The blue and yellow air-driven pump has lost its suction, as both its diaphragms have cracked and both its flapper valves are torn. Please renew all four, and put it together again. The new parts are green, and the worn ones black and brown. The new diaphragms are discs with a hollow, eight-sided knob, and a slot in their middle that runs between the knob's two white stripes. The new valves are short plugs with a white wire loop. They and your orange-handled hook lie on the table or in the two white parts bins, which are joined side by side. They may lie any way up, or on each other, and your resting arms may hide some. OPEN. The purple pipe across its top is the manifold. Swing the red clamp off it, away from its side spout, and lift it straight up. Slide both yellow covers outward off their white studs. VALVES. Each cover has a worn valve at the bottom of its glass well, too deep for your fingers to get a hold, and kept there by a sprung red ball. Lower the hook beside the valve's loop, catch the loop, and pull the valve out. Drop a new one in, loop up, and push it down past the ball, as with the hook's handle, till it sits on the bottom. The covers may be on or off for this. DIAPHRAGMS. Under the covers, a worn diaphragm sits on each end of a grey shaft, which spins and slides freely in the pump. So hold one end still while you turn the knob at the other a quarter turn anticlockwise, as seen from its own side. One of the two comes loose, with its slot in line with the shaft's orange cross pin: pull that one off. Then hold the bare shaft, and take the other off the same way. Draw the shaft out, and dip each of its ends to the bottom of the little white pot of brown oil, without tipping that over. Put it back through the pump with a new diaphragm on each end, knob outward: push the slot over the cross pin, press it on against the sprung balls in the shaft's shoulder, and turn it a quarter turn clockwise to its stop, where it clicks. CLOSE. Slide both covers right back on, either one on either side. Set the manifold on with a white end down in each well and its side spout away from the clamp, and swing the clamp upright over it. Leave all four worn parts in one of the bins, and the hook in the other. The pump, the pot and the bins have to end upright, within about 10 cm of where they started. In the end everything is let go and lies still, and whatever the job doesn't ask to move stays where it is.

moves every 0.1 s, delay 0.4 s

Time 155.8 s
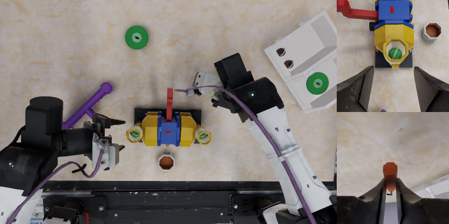C597 R558681239513599500530497595016 L475652218585552496496499400061

R508511489494497495490
R509509489494497495490
R509506489494497495490
R509504489494497495490
R509502488494497495490
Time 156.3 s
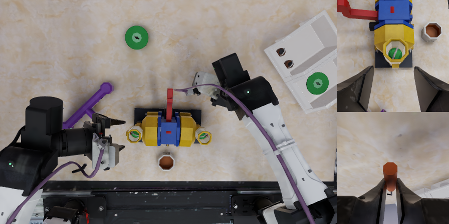C597 R558684239514599499529496596016 L475652218585552496496499400061

R509501488494498495490
R509502487494498495490
R509501487494498495490
R508501487494498495490
R506500489495498496490
